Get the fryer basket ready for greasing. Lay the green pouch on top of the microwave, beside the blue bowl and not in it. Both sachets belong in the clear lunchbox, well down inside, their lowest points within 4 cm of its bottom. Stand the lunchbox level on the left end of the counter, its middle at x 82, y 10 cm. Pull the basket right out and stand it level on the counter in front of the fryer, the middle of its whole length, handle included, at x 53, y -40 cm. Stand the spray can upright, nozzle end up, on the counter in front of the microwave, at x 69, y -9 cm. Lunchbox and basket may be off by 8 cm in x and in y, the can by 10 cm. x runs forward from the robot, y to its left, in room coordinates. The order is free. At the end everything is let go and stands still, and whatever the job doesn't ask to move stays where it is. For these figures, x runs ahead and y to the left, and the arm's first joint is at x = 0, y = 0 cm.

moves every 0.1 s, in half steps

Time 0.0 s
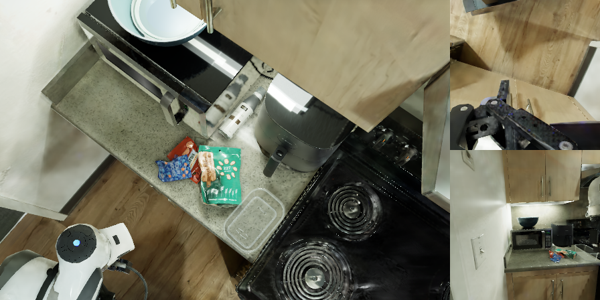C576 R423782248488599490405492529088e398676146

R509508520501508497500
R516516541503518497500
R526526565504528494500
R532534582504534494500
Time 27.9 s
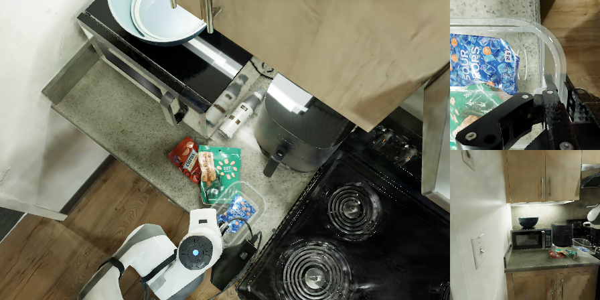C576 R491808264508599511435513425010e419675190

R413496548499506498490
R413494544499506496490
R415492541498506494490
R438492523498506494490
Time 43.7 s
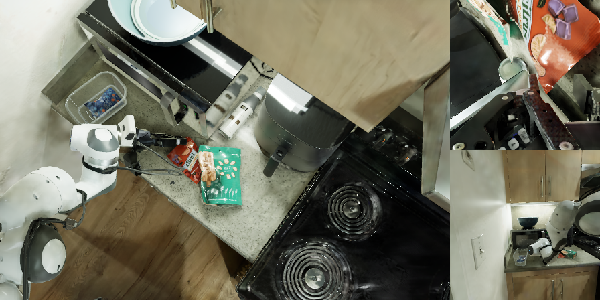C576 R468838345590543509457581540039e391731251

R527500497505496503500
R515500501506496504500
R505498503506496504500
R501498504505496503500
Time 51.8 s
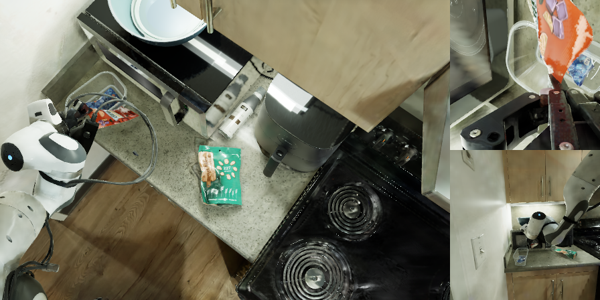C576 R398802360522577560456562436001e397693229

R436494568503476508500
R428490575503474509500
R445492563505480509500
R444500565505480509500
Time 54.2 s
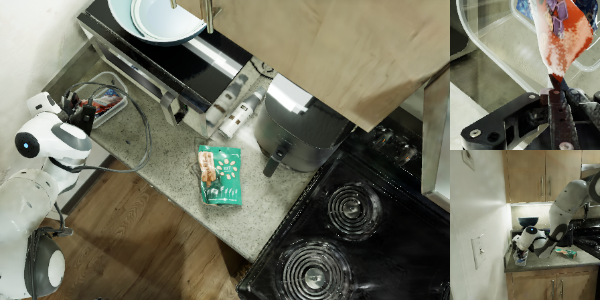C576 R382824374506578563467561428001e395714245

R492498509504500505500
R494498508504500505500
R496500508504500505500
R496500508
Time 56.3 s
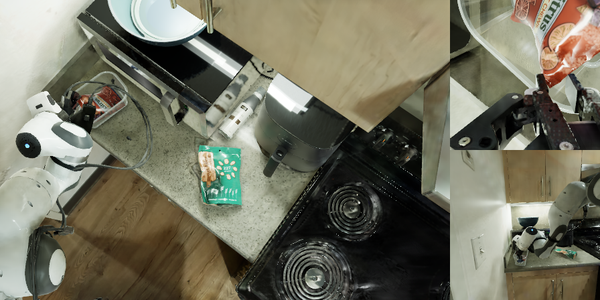C576 R381824375504577564466562429025e395715245

R497456473
R514428447499504498516
R529406423498508494516
R556420414497516491513
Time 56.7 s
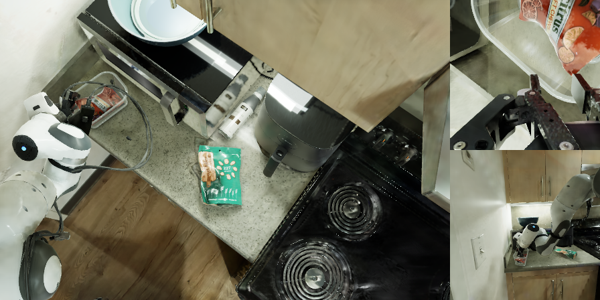C576 R383817372506576565465562430038e394709242

R573444410496522487500
R583470413494528483500
R562486433496522487500
R560492440496522487500
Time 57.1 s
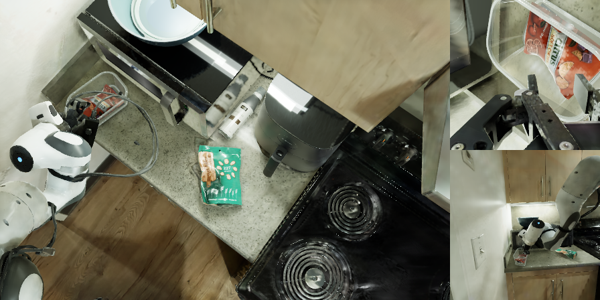C576 R393813362516576563462564433041e390701235

R570492443497524486500
R583490439496528482500
R562486452497522486500
R562484452499522485500
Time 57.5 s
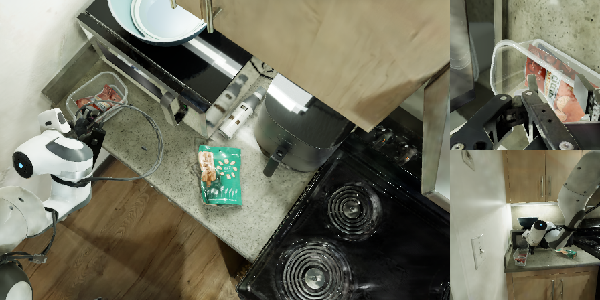C576 R404814356528576559459565436041e388699232

R567484448499524485500
R580486442499526484500
R560484453498520488500
R562482452500520487500
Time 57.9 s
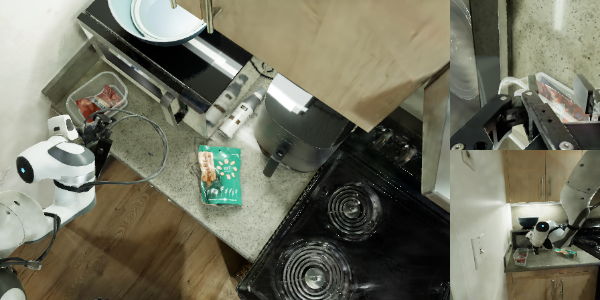C576 R414815350538574555457567440041e386697230

R568482450499524485500
R578484442499526484500
R556484454499520485500
R558482453499520485500
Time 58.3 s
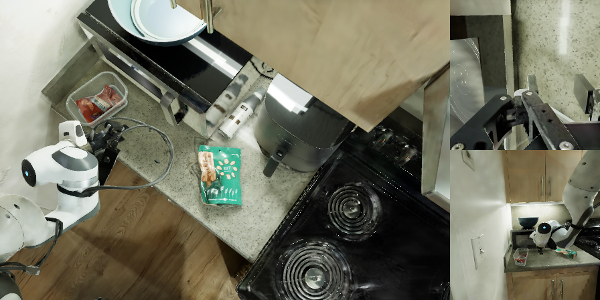C576 R424815344548572550455570444041e386695229

R566482451499522485500
R577482445499526484500
R556482454500520487500
R558484453500520487500
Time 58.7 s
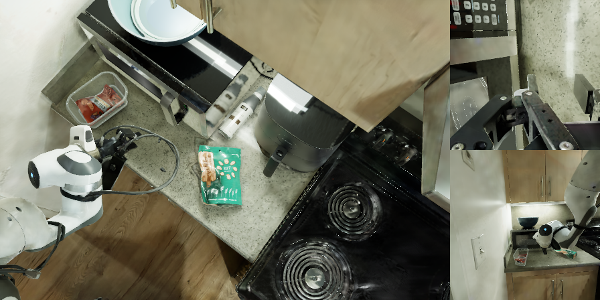C576 R435815338558569544454572448041e386695228

R564484451501522485500
R575486446501526483500
R556486458502520487500
R556494460506520487500
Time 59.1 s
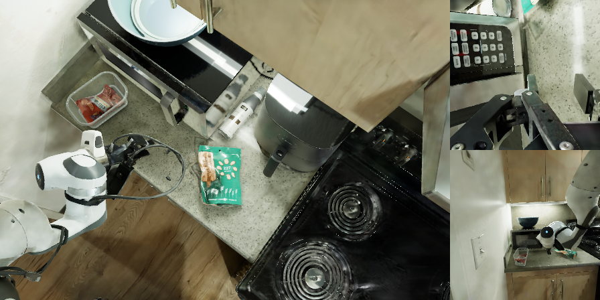C576 R445816332566565538453575453041e386695228

R564502459509522484500
R576510456511526482500
R557508468508520485500
R558518477511520484500
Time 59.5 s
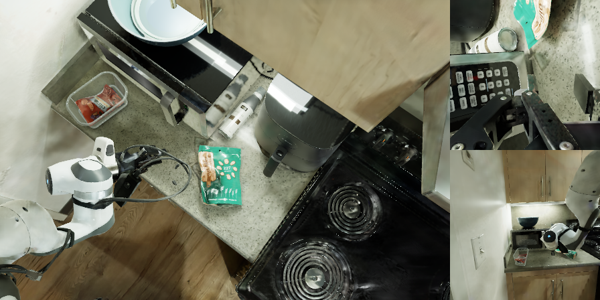C576 R454818326573560533452579462041e385697230

R561522480517522482500
R563526481519522481500
R561528488521520480500
R552522497519516481500
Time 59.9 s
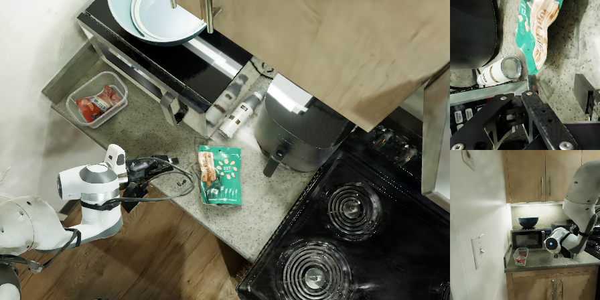C576 R463824321580553528453584473041e383702234

R544516504517514482500
R536508507513512483500
R528502509512508485500
R525498511511506488500
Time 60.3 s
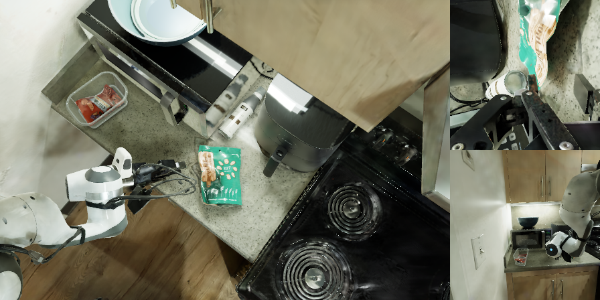C576 R468828320584547526456588481041e381708238

R522496509509506489500
R522494508509506489500
R520494508509506489500
R520496508507506489500
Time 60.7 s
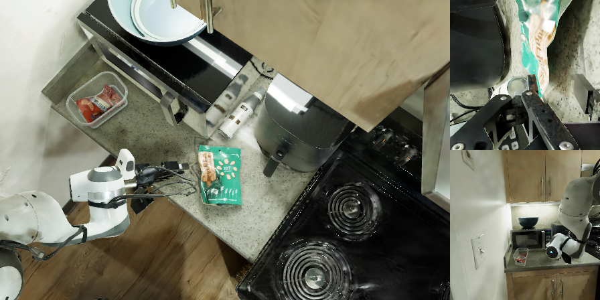C576 R470830320586545526458589485041e380711240

R517494507508504491500
R513492508506502492500
R509488509504502492500
R508484510502500493500
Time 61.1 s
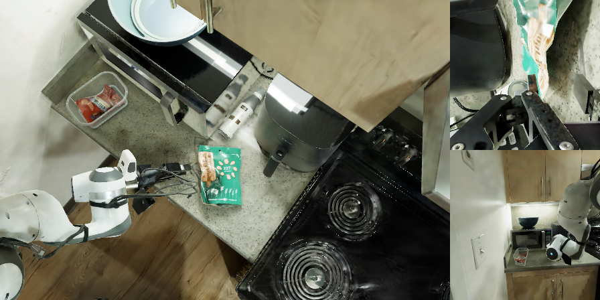C576 R472831319587543525459590487041e380712241

R506484511503500495500
R506484511503500495500
R503486508
R502490506
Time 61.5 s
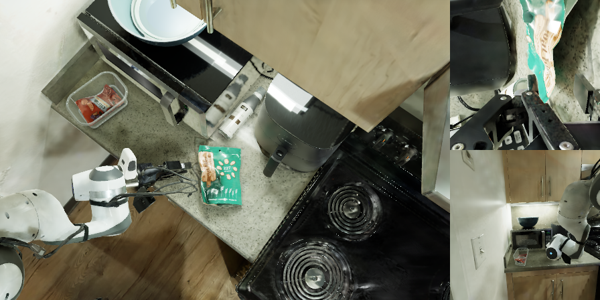C576 R472829320587541526460591489041e380713241

R499496503
hold
hold
hold
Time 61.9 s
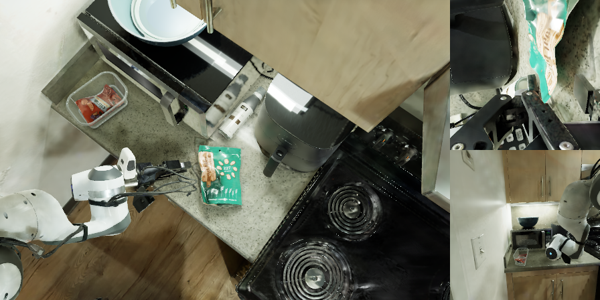C576 R472829321588541526461591488041e379713241

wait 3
R511516503
R523532507
R535538511
R542542513
R544536517
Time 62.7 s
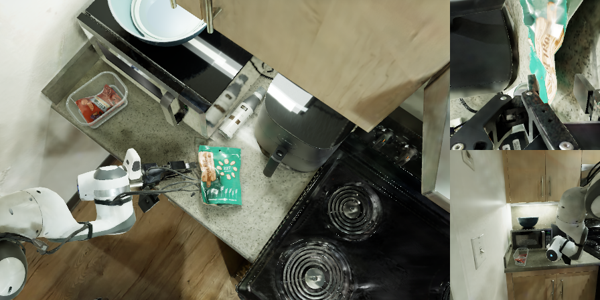C576 R476831321589539525463592489041e380717243

R542530518
R540526518500498506500
R540522518500498506500
R539522516498498507500
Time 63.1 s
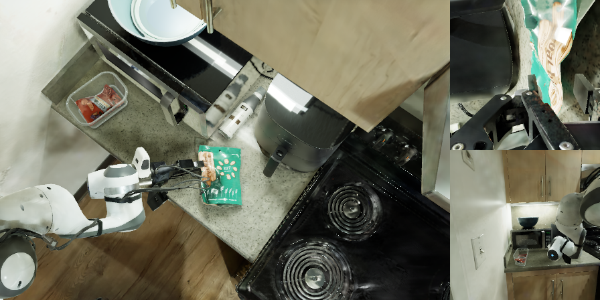C576 R483834323589538525463592489041e383721246

R539522516498498507500
R527518512498498507500
R516516509498498507500
R504514507
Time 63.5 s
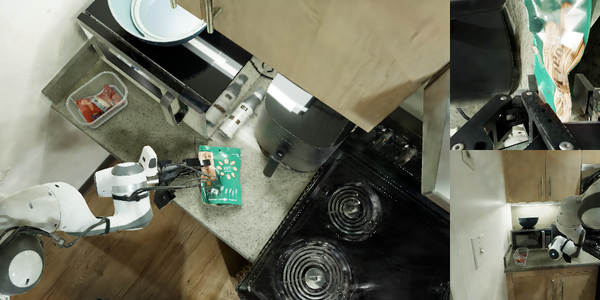C576 R487835324589538525463592489041e386723247

R500512506
R499512504
R499512503
R501510502499500504460
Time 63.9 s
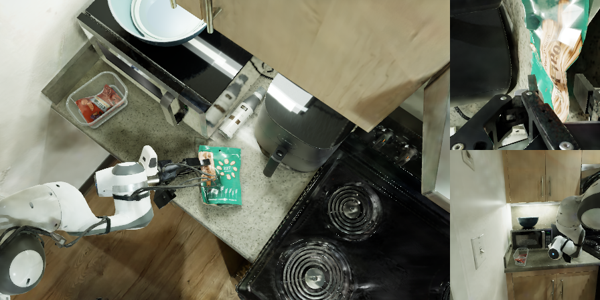C576 R487836324588540526462592489039e386723247

R503508501499500503460
R501506502498500501463
R498504501498500501472
R496502501498500501481
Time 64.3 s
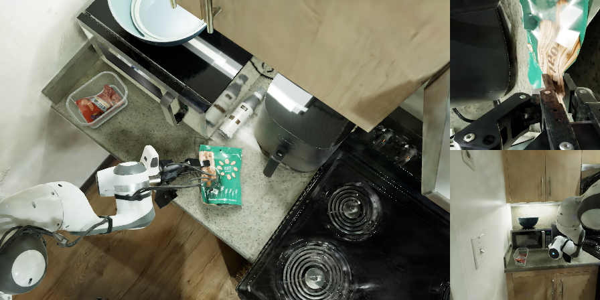C576 R487836325588540526461591489013e387723248

R496502499498500501487
R496502499500500500489
R496500499500500500490
R497500499500500500491
R497500499500500500491
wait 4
R494476494
R490454489
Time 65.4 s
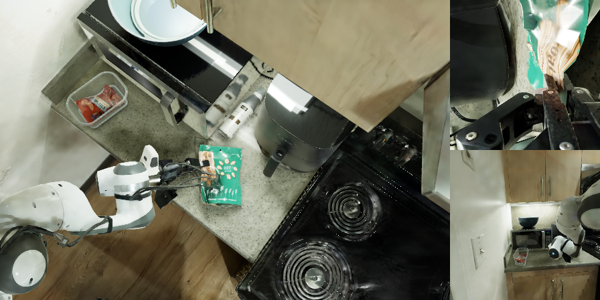C576 R487836325588541526461591488009e387722247

R486420484
R485392475
R487370466
R489358460
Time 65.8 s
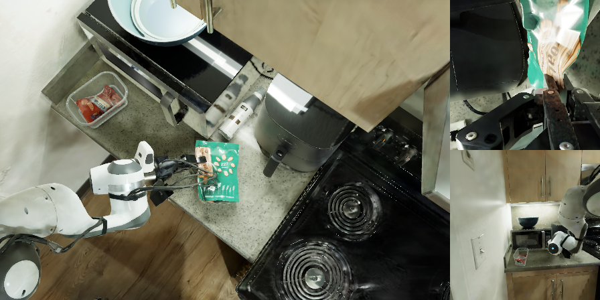C576 R485827326587541527460591489009e387715244

R490374457
R490396457
R493432460
R499458466
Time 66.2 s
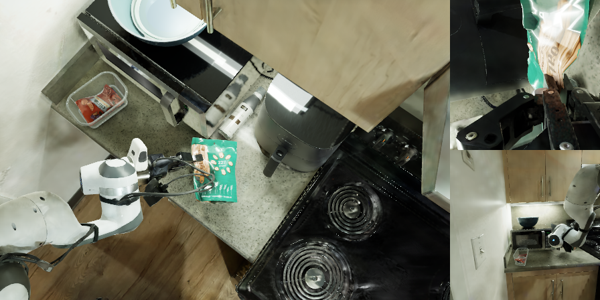C576 R483812323587542527460591489009e387703236

R503476472
R507482477
R508482480498502494491
R507480483
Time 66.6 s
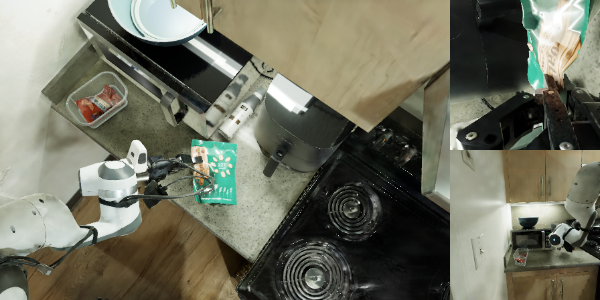C576 R483811322587542526460591489009e387701235

R504482486
R501486491
R500492494
R501496497
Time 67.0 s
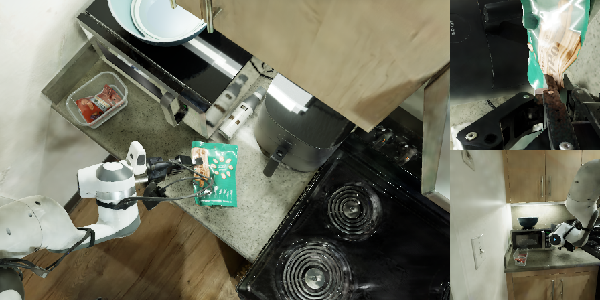C576 R483809320588540526461592488009e386701234

hold
hold
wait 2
R501478504
R500454506500496500492
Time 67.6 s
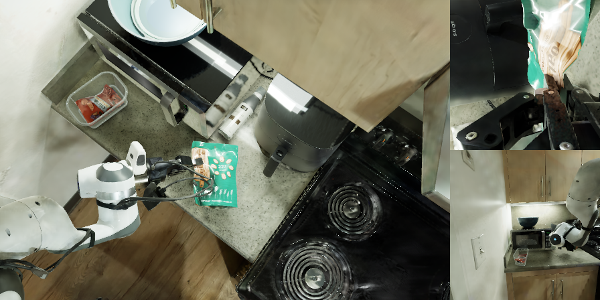C576 R483808320588540526462592488009e387699233

R499414509500494500492
R496384508501490502492
R493364504501490502492
R491356499501488502492
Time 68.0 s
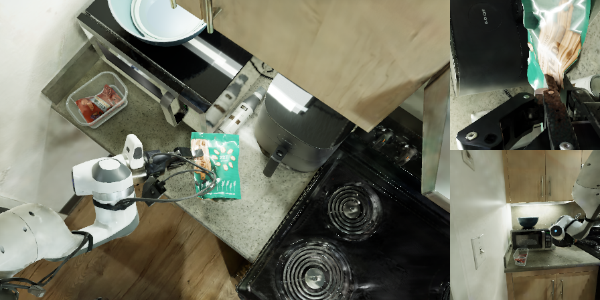C576 R484791323587539530464592487009e390691225

R489354499501488502492
R487356500501486504492
R483364518501482502492
R479370537501476502492
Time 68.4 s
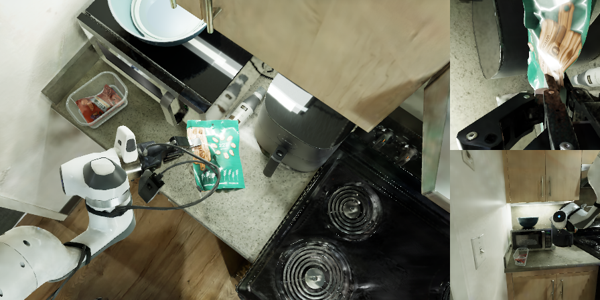C576 R484772325585538536465592485008e396682212

R477400558502472499492
R475426578502468499492
R476450592502466499492
R479472602501466497492
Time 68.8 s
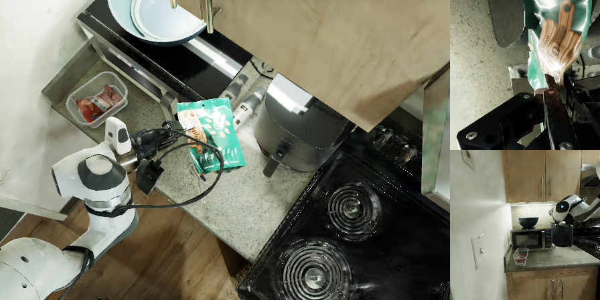C576 R480757334578538550468592480008e400679206

R482486611503466495492
R483498620503466495492
R481510627503466497492
R480518629503466497492
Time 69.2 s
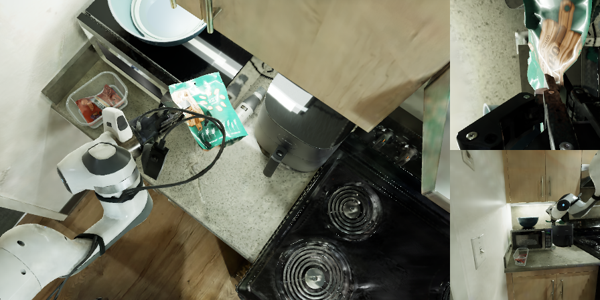C576 R477754347569536563474593475008e399682213

R482522618504470499492
R482530609502476499492
R480536599501482502492
R482536580501486504492
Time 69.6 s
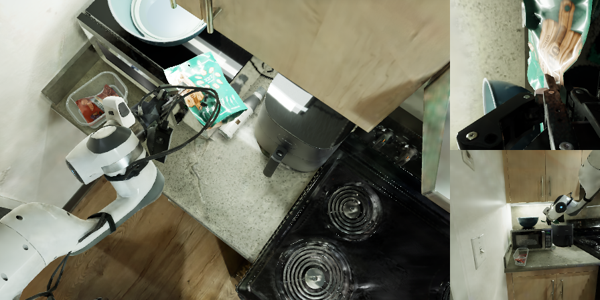C576 R475754359562533571480594474008e400687222

R483542569501490504492
R484544558502492506492
R484546554500494506492
R485542545500496506492
